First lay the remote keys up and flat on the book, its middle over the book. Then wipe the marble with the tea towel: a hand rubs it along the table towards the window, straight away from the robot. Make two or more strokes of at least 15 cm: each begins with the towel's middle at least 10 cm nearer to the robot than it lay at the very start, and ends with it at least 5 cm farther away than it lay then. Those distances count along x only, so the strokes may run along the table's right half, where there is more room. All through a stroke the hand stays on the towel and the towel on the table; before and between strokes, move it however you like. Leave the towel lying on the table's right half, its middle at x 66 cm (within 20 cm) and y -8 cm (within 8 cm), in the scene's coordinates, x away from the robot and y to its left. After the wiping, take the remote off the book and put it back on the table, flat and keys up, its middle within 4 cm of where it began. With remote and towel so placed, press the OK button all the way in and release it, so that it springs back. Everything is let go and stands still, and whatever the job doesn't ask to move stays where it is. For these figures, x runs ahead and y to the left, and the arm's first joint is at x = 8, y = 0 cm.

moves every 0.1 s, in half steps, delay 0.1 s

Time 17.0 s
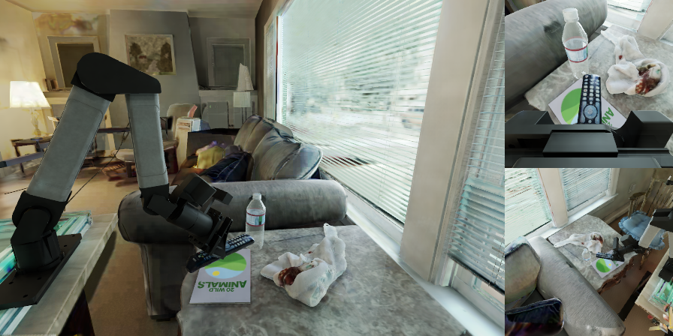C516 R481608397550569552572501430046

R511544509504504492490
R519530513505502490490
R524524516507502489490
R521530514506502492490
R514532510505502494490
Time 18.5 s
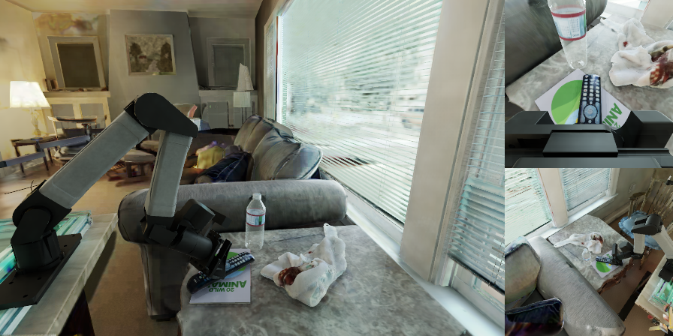C516 R481623397552568552570500429046

R506512506
R504514505
R503512503
R501506504
hold
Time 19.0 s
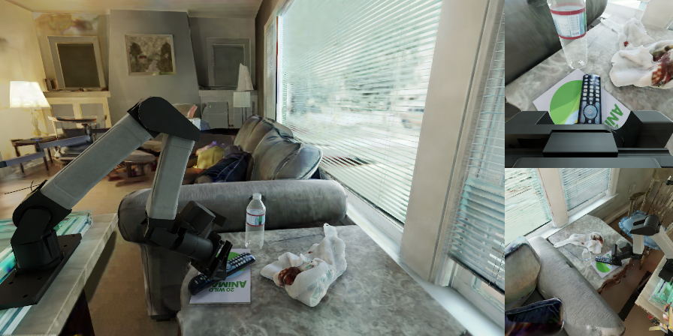C516 R482624397553567552570500429046

hold
hold
hold
hold
R499500498501502502520
R499500498501502502520
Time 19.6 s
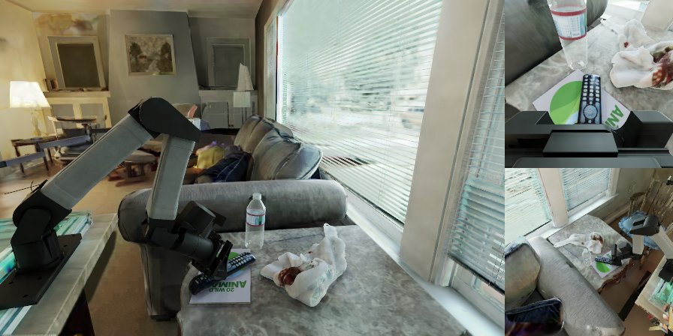C516 R482624398553567552570500429046

R499500498501500502519
hold
R494504495
R493504498
R493504498
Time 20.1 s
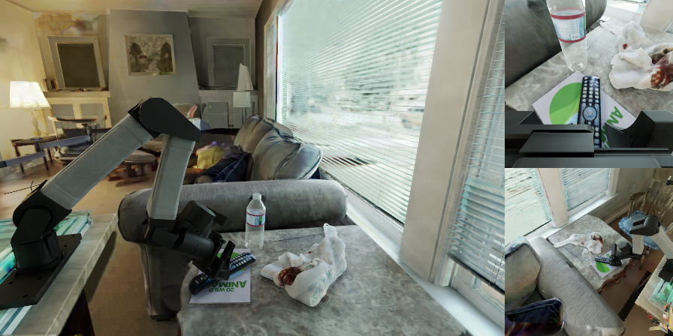C516 R483624398554566553570500429064

R493504498
R506458505503500497500
R521410512505500490500
R528376510505500490500
R533364506505500490500
R536400489499506503500
R532444469489514518500
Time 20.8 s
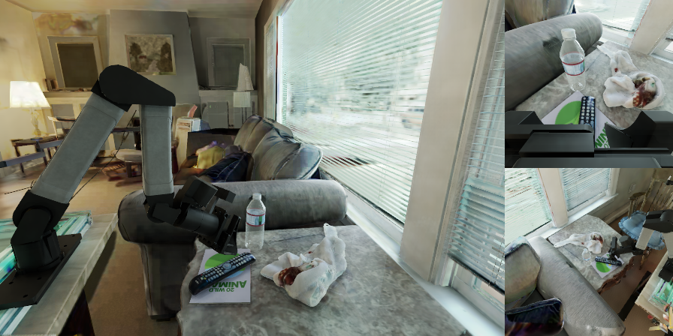C516 R490603401559558556570497429064

R543494457482518531500
R553514454480522536500
R559514452480522531506
R556512451484522528506
R536520455485518526500
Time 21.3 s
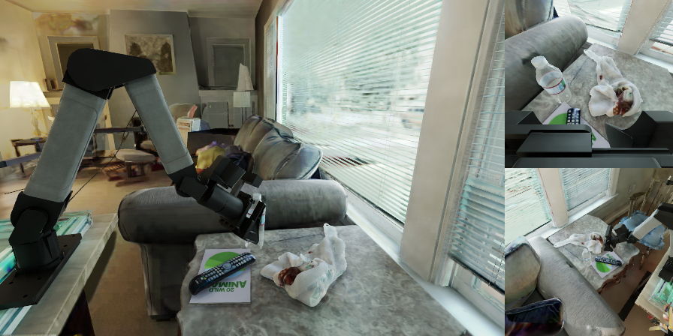C516 R505594398560565547563499422069

R535522451487520525500
R539522450486520523500
R541516451488518521500
R540514452490518516500
R530518455490516516500
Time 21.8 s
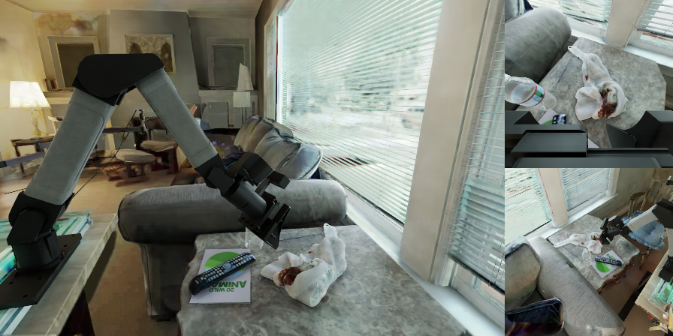C516 R517594391558572538554501416071

R521522460492514515500
R516524464492512513500
R511520469493510511500
R507516475494508508500
R508516479494508508500
